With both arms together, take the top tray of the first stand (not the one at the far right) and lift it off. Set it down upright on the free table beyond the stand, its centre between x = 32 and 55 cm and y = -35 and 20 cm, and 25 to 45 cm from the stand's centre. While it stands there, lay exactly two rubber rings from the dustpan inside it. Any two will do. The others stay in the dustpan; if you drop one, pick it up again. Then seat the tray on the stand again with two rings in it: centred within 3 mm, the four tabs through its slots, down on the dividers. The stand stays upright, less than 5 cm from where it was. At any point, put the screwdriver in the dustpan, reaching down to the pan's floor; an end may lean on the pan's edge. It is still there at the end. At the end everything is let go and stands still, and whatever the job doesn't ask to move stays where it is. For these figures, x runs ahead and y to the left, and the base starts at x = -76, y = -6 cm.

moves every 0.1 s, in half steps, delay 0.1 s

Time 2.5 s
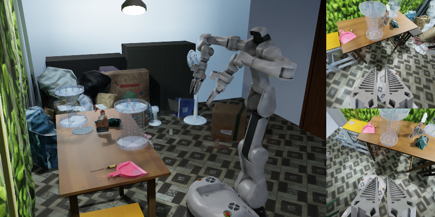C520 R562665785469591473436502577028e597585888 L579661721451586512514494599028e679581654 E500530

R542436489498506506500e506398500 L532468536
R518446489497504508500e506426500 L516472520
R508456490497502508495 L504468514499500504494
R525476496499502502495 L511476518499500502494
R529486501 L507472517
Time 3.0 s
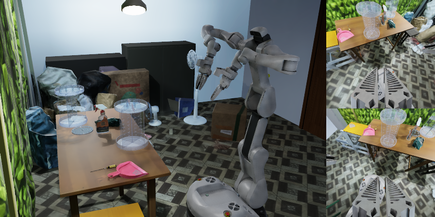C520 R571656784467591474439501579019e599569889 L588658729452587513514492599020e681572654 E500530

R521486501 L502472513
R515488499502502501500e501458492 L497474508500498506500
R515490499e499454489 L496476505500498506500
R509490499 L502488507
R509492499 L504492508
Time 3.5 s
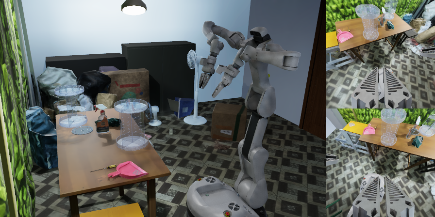C520 R576654784466591475440500580018e599561888 L590655732451586514513492599018e682566655 E500530

R513496500e506462494 L500486506
R513496500e509450492 L498486506
R503488497 L496486505
R503492499 L497490503
R504498501e503486497 L494490500
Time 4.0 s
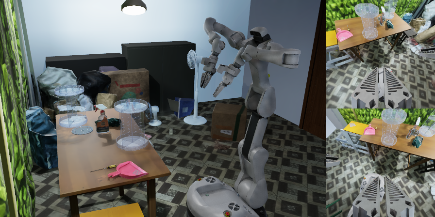C520 R578653784466591475440500580018e600554887 L592654734451586514513492599018e681563655 E500530

Re501488496 L496494499
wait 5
B505499501
B510499502
B514498502
B518497501
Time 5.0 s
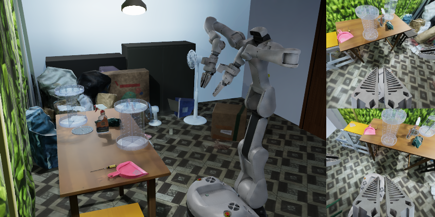C520 R578653784466591475440500580018e600553886 L591653734450585513513492599018e681563655 E500530

B520497501
B521496502
B522496502
B522496502
B522496501
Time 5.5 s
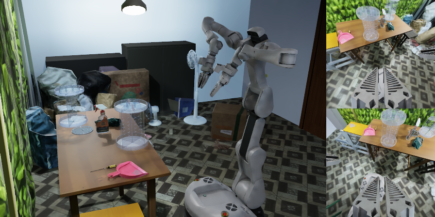C520 R573653782466591475440500580018e595553885 L586653732450585513513492599018e676563654 E500530

B522496501
B522496502
B521495502
B521495502
B521495502
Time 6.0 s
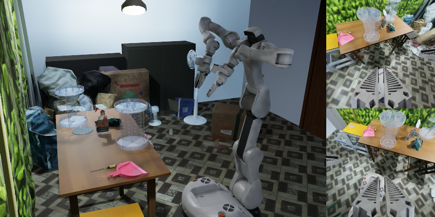C520 R566653781466591475440500580018e588553883 L580653731450585513512492599018e670563652 E500530

B522496502
B522496501
B522496501
B522496501
B522495502
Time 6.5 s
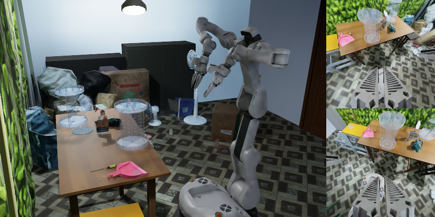C520 R560653779466591475439500580018e582553882 L574653729450585513512492599018e664563651 E500530

B521495502
B521495502
B521496502
B522496501
B522496501
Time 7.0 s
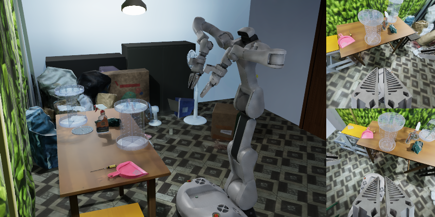C520 R554653778467591475439500579018e575553881 L568653728450585513512492599018e659563650 E500530

B522496501
B522496502
B522495502
B521495502
B521495502
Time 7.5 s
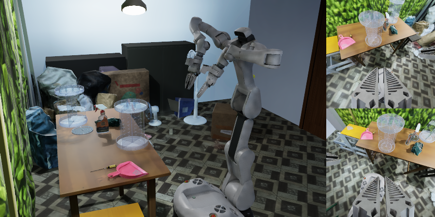C520 R548653776467591475439500579018e569553879 L562653726450585512511492599018e653563649 E500530

B521495502
B521496501
B522496501
B522496501
B522496502
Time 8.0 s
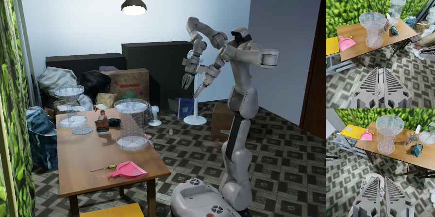C520 R542653774467591474439500579018e562553878 L556653725450585512511492599018e648563648 E500530

B522496502
B522495502
B522495502
B521495501
B521496501
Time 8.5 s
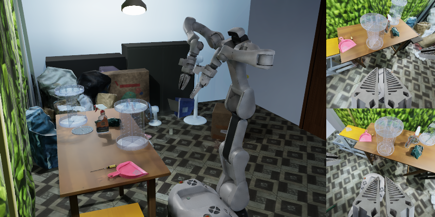C520 R536653773467591474438500579018e556553876 L550653723449585512510492599018e642563647 E500530

B521496501
B521496502
B522496502
B522495502
B522495502
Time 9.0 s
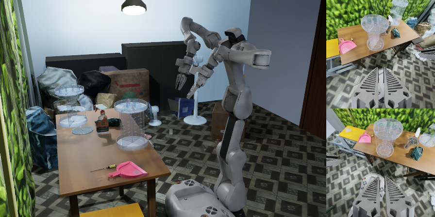C520 R530653771467591474438500578018e549553874 L544653721449585512510492599018e637563645 E500530

B522495501
B522496501
B522496502
B521496502
B521496502
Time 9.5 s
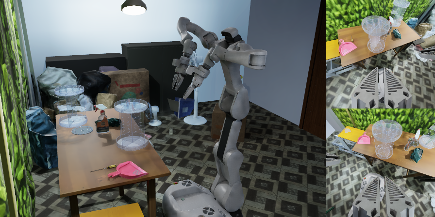C520 R524653769467591474438500578018e543553873 L538653720449585512510492599018e631563644 E500530

B521495502
B521495501
B522495501
B522496502
B522496502
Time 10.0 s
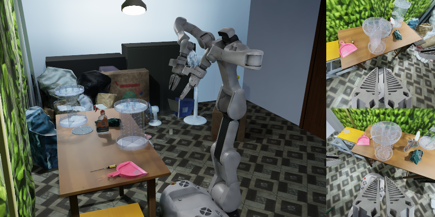C520 R518653768467591474437500578018e537553871 L533653718449585511509492599018e625563643 E500530

B522496501
B522496501
B521495502
B521495502
B521495502
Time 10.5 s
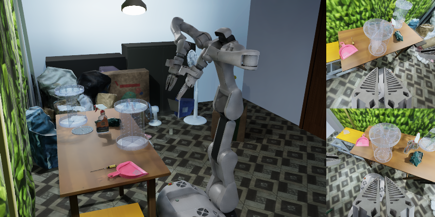C520 R512653766467591474437500578018e530553869 L527653717449585511509492599018e620563641 E500530

B521496501
B522496501
B522496502
B522496502
B522495502
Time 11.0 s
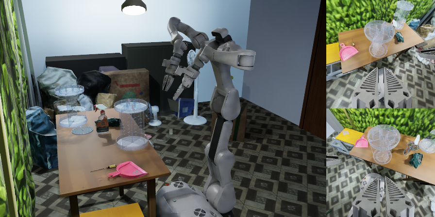C520 R506653764467591474437500577018e524553868 L521653715449585511509492599018e614563640 E500530

B521495502
B521495501
B521496501
B521496502
B522496502
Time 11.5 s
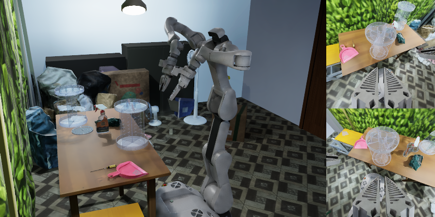C520 R499653762467591474436500577018e517553866 L515653713449585511508492599018e608563639 E500530

B522496502
B522495501
B522495501
B522495502
B521495502
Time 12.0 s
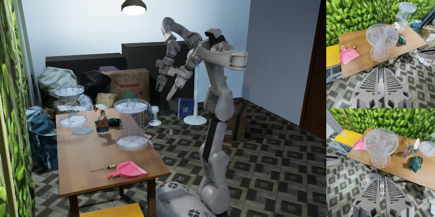C520 R494653761468591473436500577018e511553864 L509653711449585511508492599018e603563637 E500530

B521496502
B521496502
B521496501
B522496501
B522495501
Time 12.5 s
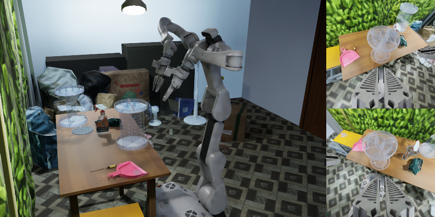C520 R488653759468591473436500577018e504553863 L504653710449585510508492599018e598563636 E500530

B522495502
B522495502
B522496502
B521496502
B521496502
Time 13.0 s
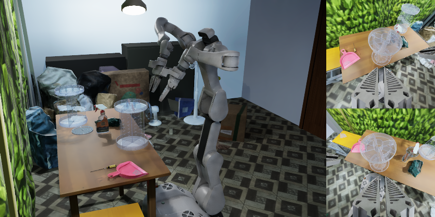C520 R482653757468591473436500577018e498553861 L498653708449585510507492599018e592563635 E500530

B521496501
B521495501
B522495502
B522495502
B522496502
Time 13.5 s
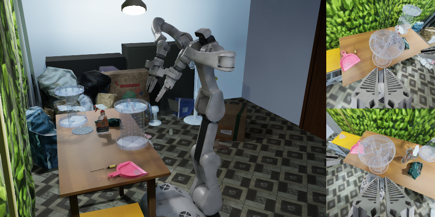C520 R476653755468591473435500576018e492553859 L492653706449585510507492599018e586563633 E500530

B522496502
B521496501
B521496501
B521495501
B521495502
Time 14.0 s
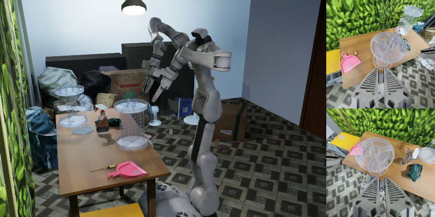C520 R470653753468591473435500576018e485553857 L486653704449585510506492599018e581563632 E500530

B522495502
B522495502
B522496502
B522496501
B521496501
